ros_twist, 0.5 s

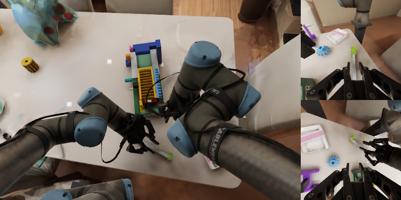R 337 27 120, -20 21 -96, -21 94 25, 36. L 245 87 46, -26 -66 -70, -93 36 0, 34. Camera 84 12 758, 45 15 -88, 16 -98 -8

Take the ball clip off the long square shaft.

right_twist: {linear: {x: -0.037, y: -0.027, z: -0.018}, angular: {x: 0.04, y: -0.21, z: 0.39}}
right_gripper: {position: 0.036}
left_twist: {linear: {x: 0.000, y: 0.000, z: 0.000}, angular: {x: 0.00, y: 0.00, z: 0.00}}
left_gripper: {position: 0.034}
